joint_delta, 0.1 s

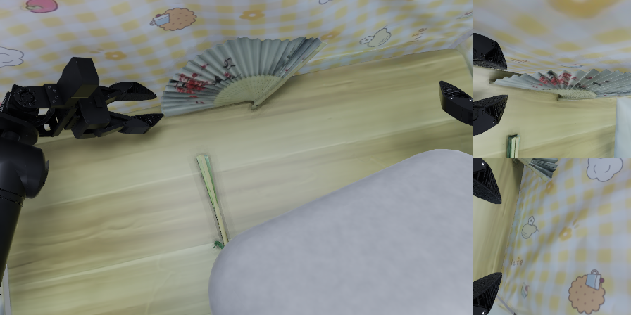R joints 18 -8 -27 -152 19 71 61, 375 -338 223, 77 22 -60, 27 -96 -1, 92. L joints -16 41 -23 -86 6 13 -64, 455 167 65, 16 -75 -64, -98 -21 1, 36. Camera 137 63 889, 23 -4 -97, -17 -99 0

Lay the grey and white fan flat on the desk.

L487473480523483496514499
